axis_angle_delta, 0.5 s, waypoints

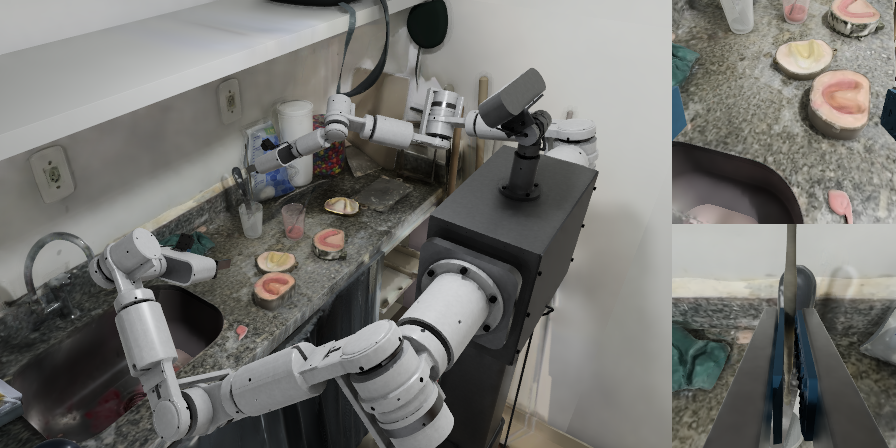R 774 -151 212, 84 12 -53, 8 -99 -9, 4. L 583 203 204, 23 -82 -53, -97 -26 -1, 94. Camera -210 805 948, 48 -67 -56, -81 -59 0

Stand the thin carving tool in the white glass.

right position: -0.3 -0.2 -8.2; rotation: -0.99 0.13 0.02 1.0; gripper: 0.0
left position: 0.0 0.0 0.0; rotation: 0.35 0.90 0.26 0.1
